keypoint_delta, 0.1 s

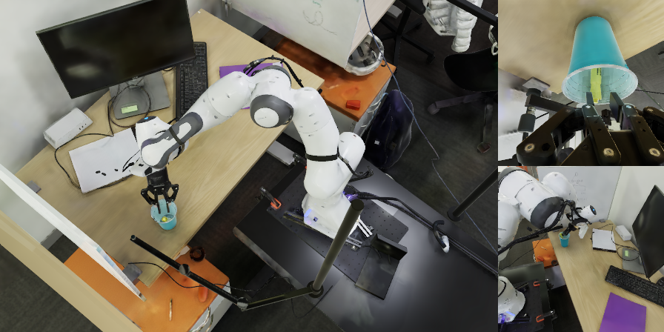R -307 1598 656, 9 79 -61, 99 1 16, 28. Camera 1733, 0 89 46, 100 0 0

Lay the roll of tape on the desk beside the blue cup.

R508477477509511516499512520
